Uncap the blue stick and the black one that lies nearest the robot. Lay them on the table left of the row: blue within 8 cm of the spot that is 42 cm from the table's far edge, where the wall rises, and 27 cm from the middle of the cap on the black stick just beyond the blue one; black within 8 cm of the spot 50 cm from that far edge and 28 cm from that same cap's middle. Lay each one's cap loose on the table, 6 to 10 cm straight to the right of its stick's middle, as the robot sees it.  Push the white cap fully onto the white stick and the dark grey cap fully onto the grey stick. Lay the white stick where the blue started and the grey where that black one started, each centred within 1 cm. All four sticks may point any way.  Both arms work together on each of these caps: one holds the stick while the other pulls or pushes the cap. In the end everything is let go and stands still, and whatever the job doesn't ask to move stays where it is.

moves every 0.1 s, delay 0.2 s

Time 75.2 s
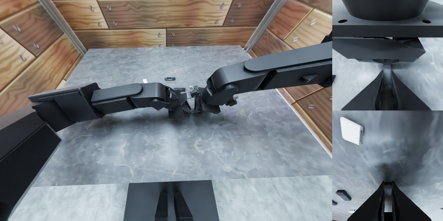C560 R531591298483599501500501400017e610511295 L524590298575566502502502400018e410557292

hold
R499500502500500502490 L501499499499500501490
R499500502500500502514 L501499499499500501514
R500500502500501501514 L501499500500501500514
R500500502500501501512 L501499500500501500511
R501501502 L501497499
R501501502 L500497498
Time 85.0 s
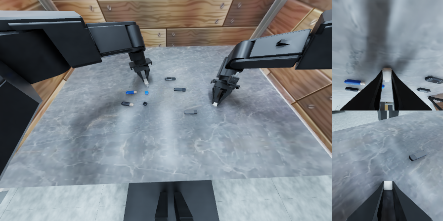C560 R553590307471566431408500539018e605509298 L469591346510597477592499539019e420519307

R501476503 L498473505
R500481502501501500490 L498481500501505501490
R499486501 L499488496500510501490
R496489501501502501490 L500492495501515501490
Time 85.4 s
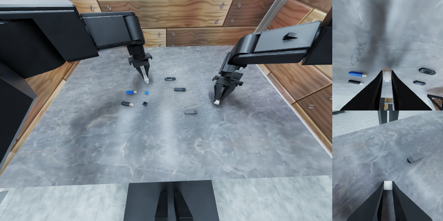C560 R554585307471567431408501540018e606506297 L470585346511597477593499537019e420515307

R494491502501503502490 L501493495502518501490
R493492503501503502490 L501494494501519501490
R494493502501503502490 L501495494501520501490e505479499
R494494502501503502490 L502495495502519501490e507477500
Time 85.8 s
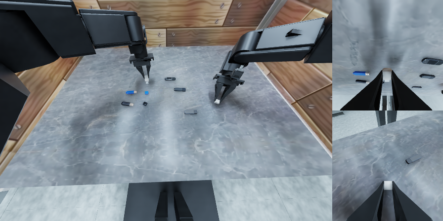C560 R553584307470567432409502542018e606505297 L472583343506597475599498515019e421511307

R494494502501503502490e500496499 L502492495502519502490
R494495502500503502490e499497500 L505494493501520502490
R496496502500503500490 L504497492500520502490
R494497501 L504496493501520501490
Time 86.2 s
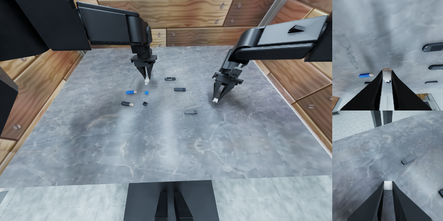C560 R550583308466567434411501546018e606505297 L474583341499597475599498486019e423505307

R493495503501503501490 L504494494501520501490e510480499
R491495503501503502490 L504494494501520501490e512478499
R492496502500503502490 L503493495502519502490
R493498501499503501490 L504496494502519501490
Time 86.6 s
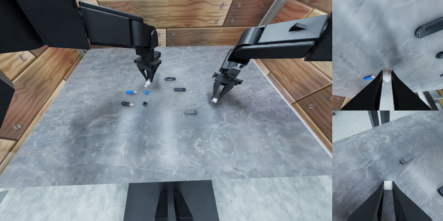C560 R549582308465568436413502549018e606505296 L477583338492597476591497458019e425502307

R493498502500503502490 L503497493501520501490
R492497502500503502490 L504495494501520502490
R492497502500503502490e498498501 L504494494501519502490e509486499
R492497502500503501490e497497501 L504495494501519501490e509486499
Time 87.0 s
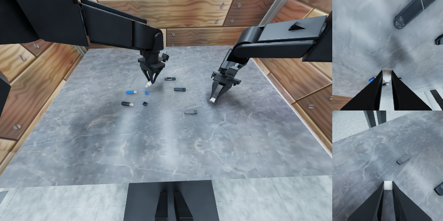C560 R547582308462568437415501553018e607506297 L479583336486597481575498433019e428499307

R495497503500503500490 L503495495501520501490
R493496503 L503496495501519501490
R493496504501503501490 L504496494501519501490
R491496503501503501490 L505495494501520501490
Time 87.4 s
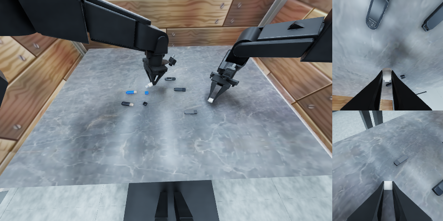C560 R545583308459567438417501556018e606507297 L481583333481597486552498415019e431496307

R491497502500503502490e497496501 L505495495502519501490
R492497501499503502490e496495502 L504495495502519501490
R496499502500502499490 L504495494501520501490
R494495504 L504495495501518501490
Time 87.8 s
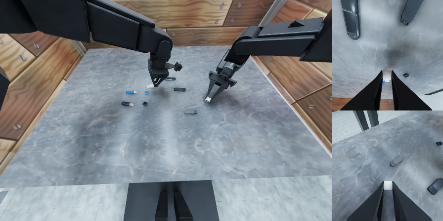C560 R542583308456566440420501560018e606507297 L484583331478597493526499403019e433495308

R494495504501502501490 L503496496501516501490
R494494503 L501496497502512501490
R494493504501502502490e497492501 L501495497502511501490
R493494504501503501490e496491501 L502495496501515501490
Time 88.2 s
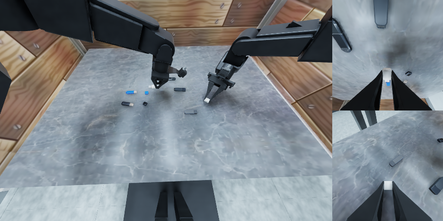C560 R542583308455567441421502562018e605507297 L486583328477597499501499400019e434495308

R498497503 L503495497501513501490
R497493505 L501496499501506501490
R498493504 L499495501
R498493504 L498495502
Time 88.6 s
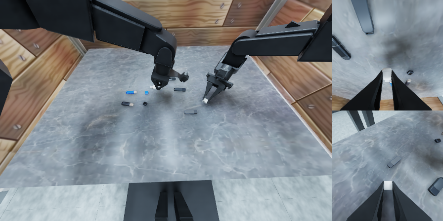C560 R540584308453566442423502564018e605507298 L488583327477597503484499401018e436494308

R498493504 L498495502
R498493504 L498495502
R498495503 L498497501
R499498501
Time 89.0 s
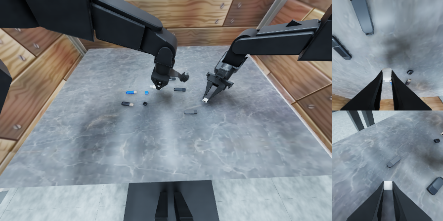C560 R540583309453567442423501564018e605506298 L488582327477597503483499401018e436494308

hold
hold
R498499501500501500490 L502499498501508500490
R496499501500503500490 L505499496501516500490
R495500502 L508500492499519500490
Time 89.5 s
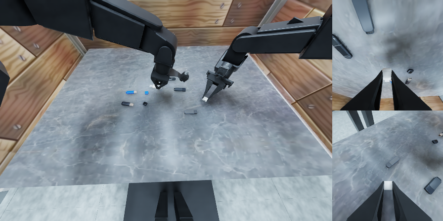C560 R539582309453567443423501564018e605506298 L487582327477597505480500402018e436493308

R495500501500502501490 L510500492499519499490
R494500501500503501490 L510499492500519499490
R494501501500503501490e498497501 L511498492500519499490
R495501501500503501490e498497501 L512498491499520499490e500509503
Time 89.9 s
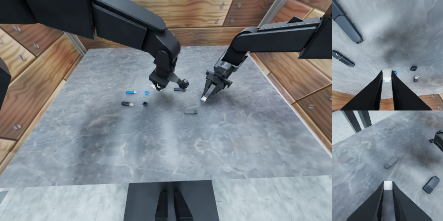C560 R538582309451567444426501567018e604505298 L488582325478597512454500411018e437493308

R498502500500502498490 L513499492499520498490e498512503
R496501501500503500490 L513502490498518497490
R496501501 L510505488498518499490
R496501501500503500490 L511502489498519499490
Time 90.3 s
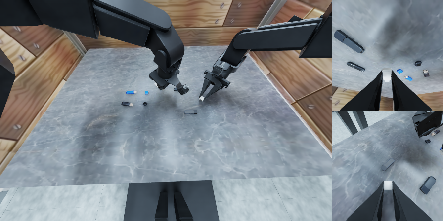C560 R535582310448567447429501570018e604505298 L492581324482596520430501429018e438493308

R495501500500503500490 L513502488498520498490
R497502500500502499490 L513502488498519498490
R496502500500502500490 L513503486497519498490
R496502501500503500490 L513502489498520498490
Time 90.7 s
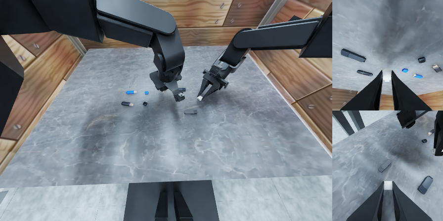C560 R534582310446567449432501573018e604505298 L494581322487596524413501451018e438497309

R496501501 L513502487497519498490
R497502501500502499490 L513503487498519498490
R495501501501503500490 L513502487498519498490
R496501500501502500490 L514503485497519497490e497530503
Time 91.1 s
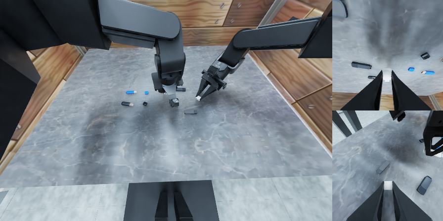C560 R532582310444566451435501576018e603505298 L497581319494596527402499479018e436503310

R497500499500502500490 L514502486497519497490e500512501
R496501499499503500490 L512500483496520498490
R496501499e503506499 L511499483498522499490
R496501499500502500490e503507499 L511499480497522498490e512454495
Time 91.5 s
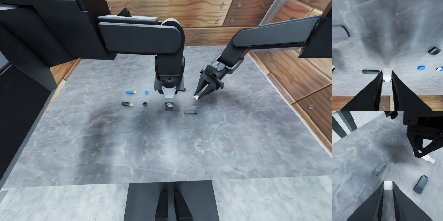C560 R530582311442567454438500579018e603504298 L500582318501596527400500506018e436509311

R492499499500503502490 L500498490502521503490e516445493
R496504497499502500490 L500497496503519503490
R496504496499503500490 L503503489500520502490
R496504497 L502505487499520502490
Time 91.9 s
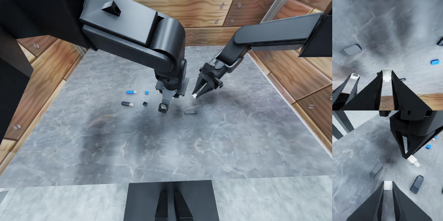C560 R528581313440568457441500581018e603504298 L505580313512596524407502536018e439496309

R497504494498501500490 L502503490499519502490
R496504495498502500490e504508499 L504500493500519501490
R496504495499502500490e504509499 L504501492500519501490
R493506495499502502490 L503507491500518501490e502501500
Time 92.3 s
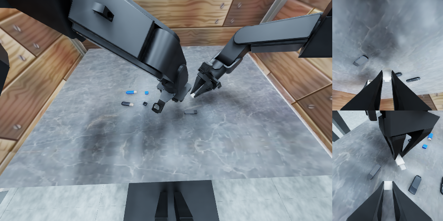C560 R526581313439568460445500583018e603504298 L508581309518597519422502562018e443487307

R495511494498502501490 L504512492500518501490e500509504
R496515493498502501490 L503517491498513501490
R498517494 L499520493497508501490
R499517492 L501516496498507500490e497520507
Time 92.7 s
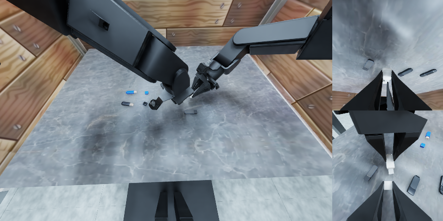C560 R524582314437568463448499585018e603506299 L511582307522596516442499582018e445485306

R499514494 L502511500e493521506
R499512494 L501511499498498499490
R499512495 L501506504
R499514494 L501506504e489519504
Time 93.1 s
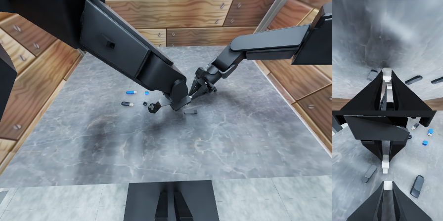C560 R524586313437568463449499586018e603509299 L511588304521597512451500587018e445491308

R499513495e502515500 L500509503e488523505
R500512496e502514500 L501509500497497498490
R499510498 L500506504499497499490
R501508499 L500503506e492511502
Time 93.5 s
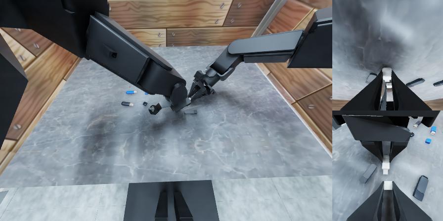C560 R523588312437568462448500585018e603511300 L511590304522597512451500587018e443496310

R500506498 L500502504e492511501
R500506497 L501502503498497498490
R499506497 L500501504
R500506497 L500501504
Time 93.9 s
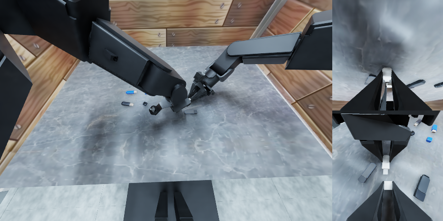C560 R523589313437568462448500586018e603512300 L511591304521597512451500587018e442498310

R500505497 L499501504
R500504497 L499502502
R500503498 L500501502
R501502498
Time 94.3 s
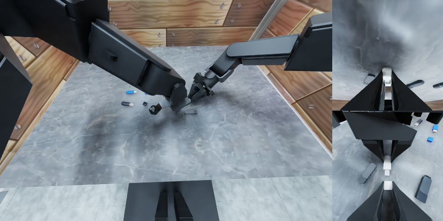C560 R523590312436567462448500585018e603513300 L511591305522597512450500586018e441498310

R501502498
R501502498
R500502498
R501502499
R501502499
hold
R500499500
R500497501
R498497498
R497498496
R497498494
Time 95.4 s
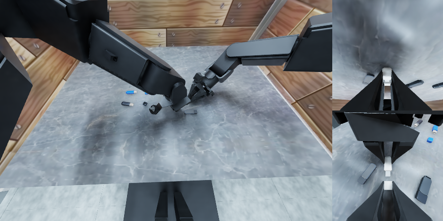C560 R523590312436567462448500585018e603513300 L511591305522597512449501586018e441499310

R498499495
R500499496
R500499498
R500499498
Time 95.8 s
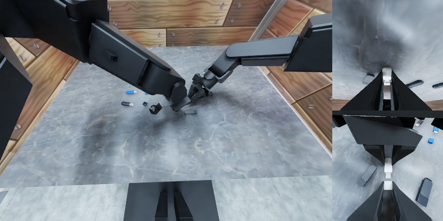C560 R522590311437568462448499585018e603513300 L511591305522597512449501586018e441499310

R501500498
R501499498
R500499498
hold
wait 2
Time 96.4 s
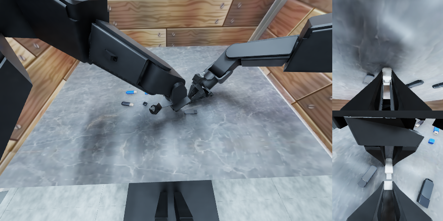C560 R522590311436567462448500585018e603513300 L511591305522597512449501586018e441499310

hold
R501498501
R500496501
R500496501
R500498500
R500499501
hold
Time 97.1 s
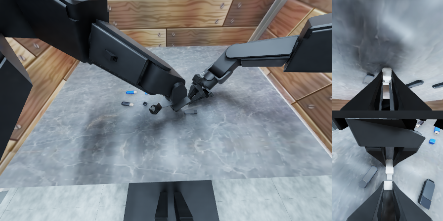C560 R522590310436567461448500586018e603513300 L511591305522597512449501586018e441499310

R501499502
R501499502
R500499502
R500499502
R500499502
R500499502
R500499502
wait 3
R499499502
R499500503
R498500502
R498500502
R498500502
R498500502
R499500502
hold
R498500500
R498500500
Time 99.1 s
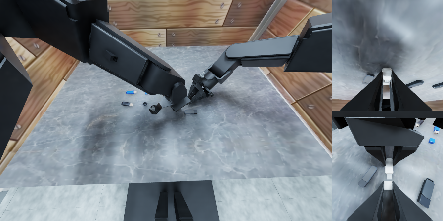C560 R522590311436567462448500586018e603513300 L511591305522597512449501586018e441499310

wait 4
R499501500
R499502500
R498502499
R497502499 Le494509501
R497502498 Le493511501
R497502498
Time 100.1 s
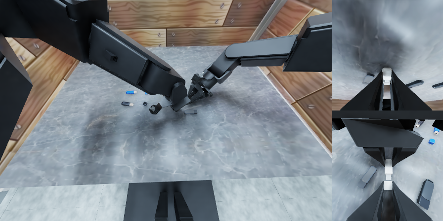C560 R521590311437567461448500585018e602513300 L511591305522597512449500586018e441499310

R495502497
R492502495
R490501493
R490502492 Le494510501
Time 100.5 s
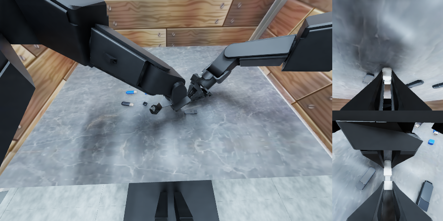C560 R520590311437567462448500586018e602513300 L511591306523597512448501586018e439502310

R488502490 Le493512501
R489502489 L502501496
R492501490 L502501496
R491501489498499502490 L503501496501502498490
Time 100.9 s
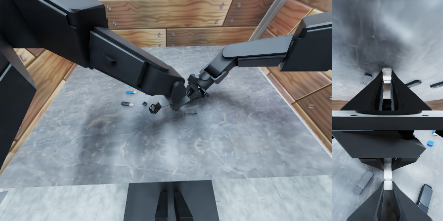C560 R518590311436568463449499586018e601513301 L510591306521597513448500585018e438503310

R489501488497499503490 L503501496501502497490
R491501490497499502490 L502501496
R492501490498498502490 L503500496
R493501490498498502490 L503500496e497510501
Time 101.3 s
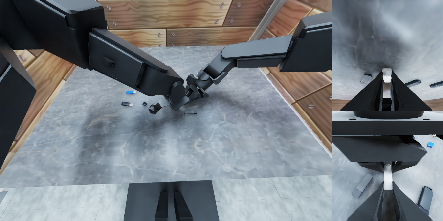C560 R516590310436568464450499586018e600513301 L510591306522596514448500585018e437504310

R493501490498498501490 L503500496e497510501
R493502490498498501490 L503501495
R493501490498498501490 L503501496
R493501490498498502490 L503501496
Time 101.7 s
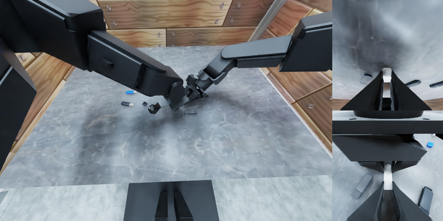C560 R516590310436567464450499587018e600513301 L510591306523596514448500586018e436505310

R493501490498498502490 L504501496
R494501490498498501490 L504501496
R496500493 L503499497
R497498496 L502497499499501500490
R498498500499499500490 L502496500
R499497503 L502495503500500501490
R499498501 L502495504
R499497499 L502494501
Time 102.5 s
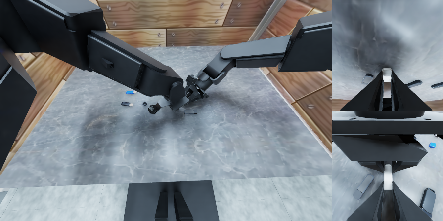C560 R516590309437567461449501586018e600513302 L510591306522597512449501586018e436505310

R498496495 L501495497e496505500
R498496494 L502495496e496506500
R500497495 L504495496
R500497497 L503495498
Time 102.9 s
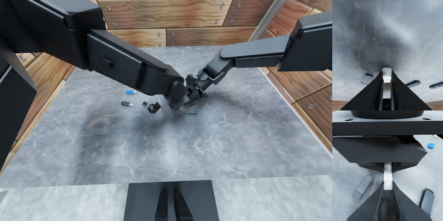C560 R516590309436567462449501586018e600513302 L509591306520597512448500585018e436505310

R500497498 L503495499
R500497498 L503496499
R500497498 L503496500
R500497498 L503496500
L503497500
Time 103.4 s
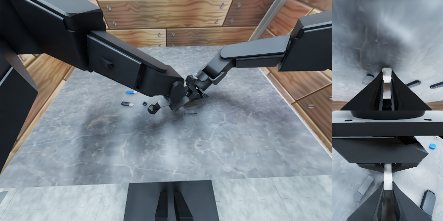C560 R516589309437567461449501586018e600513302 L509590305520597512448500586018e436505310

L502498500
L502498500
L502498501
L502499501
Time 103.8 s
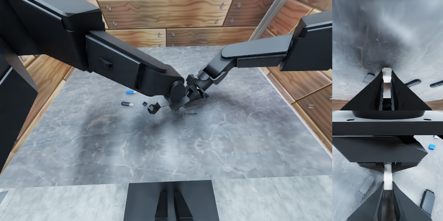C560 R516589308436567462449501586018e600513301 L510590305521597512448500586018e435506310

R500502500 L502500500
R500503499 L501501500
R499505499 L501503500
R499507499 L501506500
R499507499500499499514 L501505500500501500514
R498504500501499500514 L500504500500500500514
R498503500500500500512 L499503500500500500512
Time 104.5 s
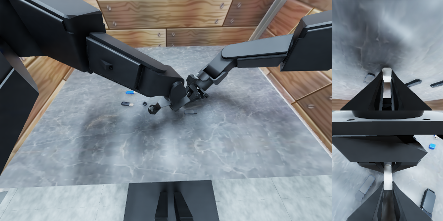C560 R516589308436567462449501586019e600512301 L510590305522597512449500586019e435507310

R500504499 L497504499
R501504500 L497504500
R501505499 L497504500
R500503500 L497504500
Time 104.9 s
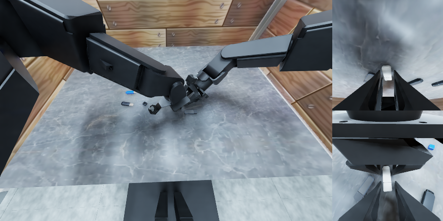C560 R516589309436567462449500586031e600512301 L511590305523596513450501586030e435507310

R500495500 L498492499
R500488500 L499481500
R500483501 L500478501
R500480502 L500477503
R512480503504500497500 L487481505
R524483502505500494500 L477482508
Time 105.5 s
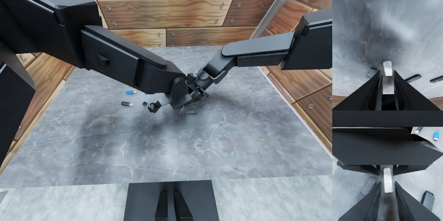C560 R515586308436566461449502586031e600511301 L511586304523597512450501586030e433504310

R533481502505501493500e523481481 L468480513
R536483501505501491500e523482480 L466480512
R530482500505501493500 L468482511
R529479502506500493500 L467483512
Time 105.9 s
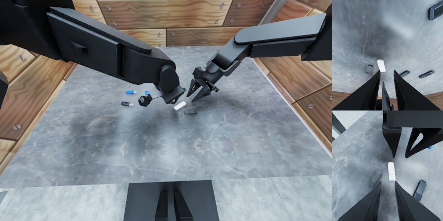C560 R524581308444575465448502586031e605504297 L503579307523597511450502587030e424498305

R532480501506500492500 L466483512
R532484501505502493500 L467483512
R531484500504502493500e519489479 L468484513
R528485499504501493500e517493481 L471486512
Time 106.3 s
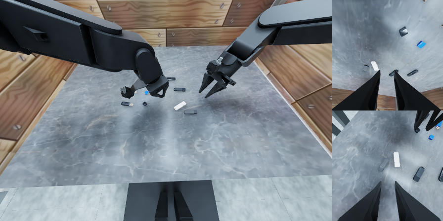C560 R535574309452583471448500585031e611496290 L491573310523597511450502587030e410493298

R522486501504501496500 L474487513501497501500
R517484502504501497500 L479488513502497501500
R512489502503501498500 L485492510e486500489
R511492500502500498500 L486493508e487502490
